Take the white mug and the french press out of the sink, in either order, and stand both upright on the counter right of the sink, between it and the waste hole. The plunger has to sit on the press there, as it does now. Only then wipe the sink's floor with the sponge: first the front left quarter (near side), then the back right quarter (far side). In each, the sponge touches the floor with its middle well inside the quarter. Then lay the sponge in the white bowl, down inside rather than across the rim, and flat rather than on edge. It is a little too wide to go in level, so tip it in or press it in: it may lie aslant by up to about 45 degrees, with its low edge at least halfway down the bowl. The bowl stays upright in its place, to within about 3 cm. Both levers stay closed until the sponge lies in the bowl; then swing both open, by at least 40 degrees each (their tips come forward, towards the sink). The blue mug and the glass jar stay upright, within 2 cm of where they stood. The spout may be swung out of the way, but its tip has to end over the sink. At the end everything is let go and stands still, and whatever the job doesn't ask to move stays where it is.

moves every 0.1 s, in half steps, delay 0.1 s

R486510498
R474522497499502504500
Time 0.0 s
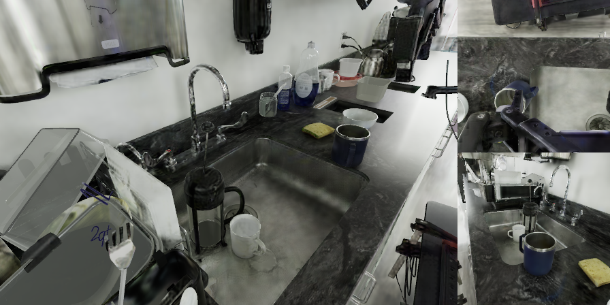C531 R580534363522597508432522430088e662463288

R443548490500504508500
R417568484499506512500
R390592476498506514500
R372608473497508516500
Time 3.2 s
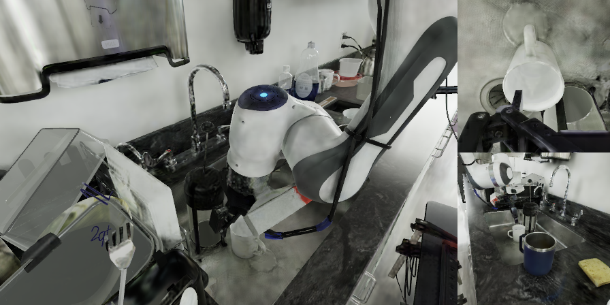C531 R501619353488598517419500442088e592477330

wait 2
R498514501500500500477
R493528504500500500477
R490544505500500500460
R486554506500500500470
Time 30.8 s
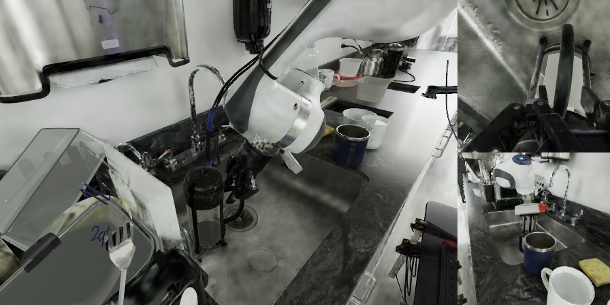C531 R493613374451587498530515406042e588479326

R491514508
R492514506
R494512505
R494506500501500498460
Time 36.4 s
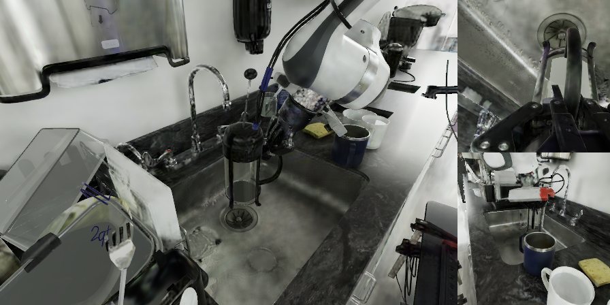C531 R520592390453588510508516402014e613464322

R588444526501522502490
R572452517501518502490
R571450521501520502490
R572448525499526502490
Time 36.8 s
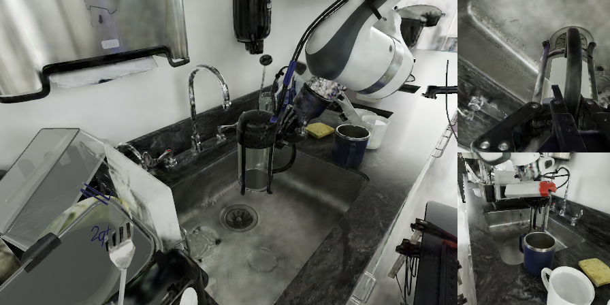C531 R530586395455588515498516401014e621461321

R575444534501530502490
R562454524501522504490
R559452527501526504490
R557450533501530504490
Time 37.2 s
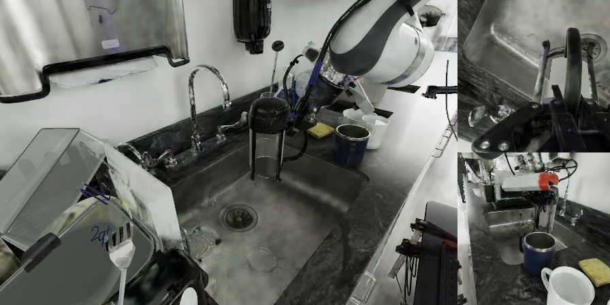C531 R538581402458589521485516402014e628459320

R554452536501532502490
R554448545503536505490
R553446549501540504490
R543454538501532502490
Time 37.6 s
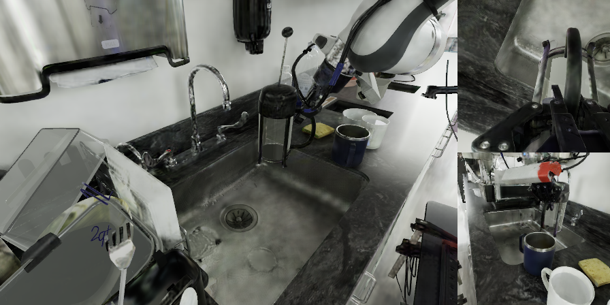C531 R545575410462588528468516407014e633459319

R542454543501536502490
R539454551499540502490
R529462537499532502490
R528460546500536500490
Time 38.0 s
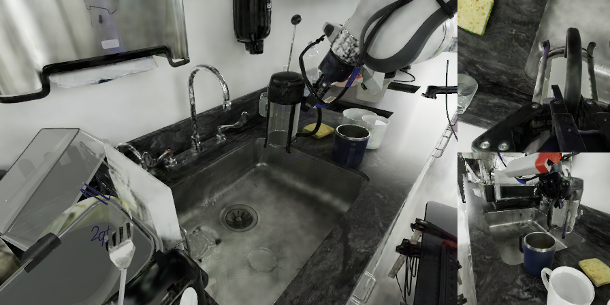C531 R551570418468588536450516415014e635458318

R531460553500540500490
R532458563500548500490
R531460572500552500490
R526466576501552498490
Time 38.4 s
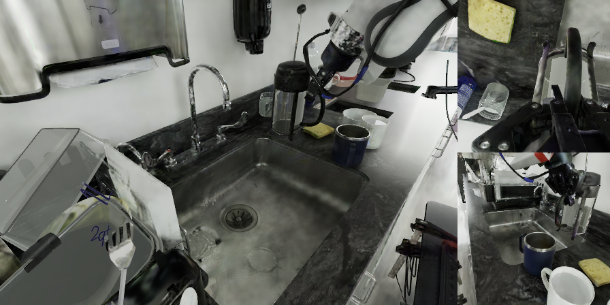C531 R556565427476587542433516428014e634458318

R521474577499552498490
R515480579499554498490
R512482581498554499490
R510484580500554500490
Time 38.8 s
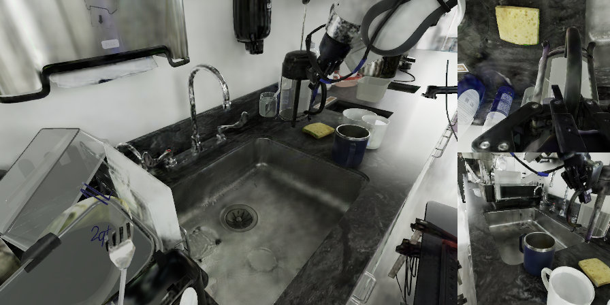C531 R561561437489588546415516449014e632459321

R510484580501552498490
R510486580501552498490
R510486582501552498490
R509494584499554498490
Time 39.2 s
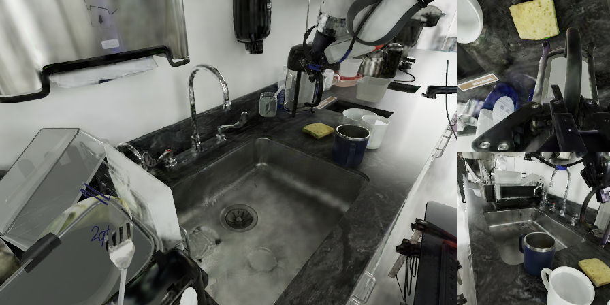C531 R564559448502588548404515475014e628461327

R510502586499554496490
R508516588499552496490
R506526587499550496490
R505534585499544496490
